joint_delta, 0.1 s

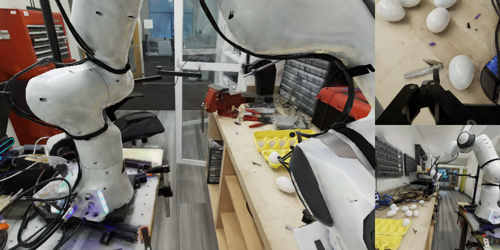R joints -25 27 -7 -120 68 129 45, 557 -187 85, 44 53 -73, 77 -64 -1, 59. Camera 207 -469 497, 4 89 -44, 100 -4 2

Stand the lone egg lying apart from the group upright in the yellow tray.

R510504502493527543513499
